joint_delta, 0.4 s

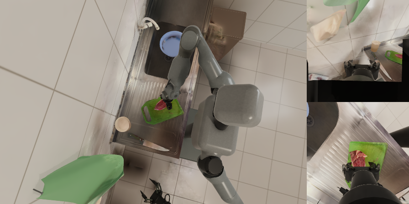R joints 60 57 -120 129 -46 26 -31, 298 -126 153, 8 7 -99, -70 72 0, 89. L joints 135 -48 -112 -123 -53 35 49, 295 443 368, 74 -32 -59, -39 -92 1, 89. Camera 315 160 1578, 5 -19 -98, -97 -25 0

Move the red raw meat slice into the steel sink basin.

R495513490494495487505500
